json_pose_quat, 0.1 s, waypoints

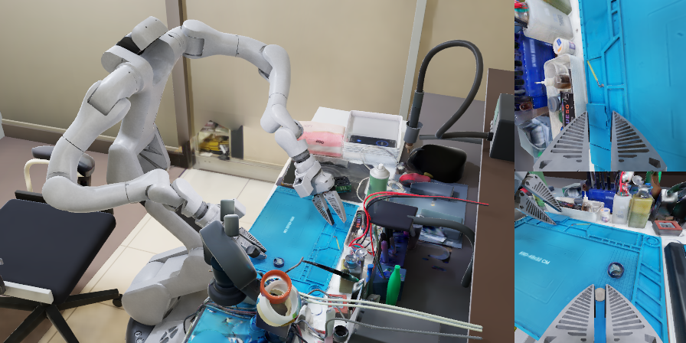R 445 -204 21, 69 24 -68, 34 -94 1, 17. L 632 22 34, 56 -9 -82, -82 12 -57, 39. Camera 887 -1467 1244, -28 78 -56, 94 34 0
{"right": {"position": [0.445, -0.204, 0.021], "rotation": [0.065, -0.902, -0.159, -0.396], "gripper": 0.017}, "left": {"position": [0.632, 0.022, 0.034], "rotation": [0.191, -0.625, 0.722, -0.228], "gripper": 0.039}}

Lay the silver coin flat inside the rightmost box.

{"right": {"position": [0.444, -0.203, 0.022], "rotation": [0.067, -0.904, -0.162, -0.391], "gripper": 0.035}, "left": {"position": [0.638, 0.021, 0.033], "rotation": [0.190, -0.624, 0.722, -0.229], "gripper": 0.038}}
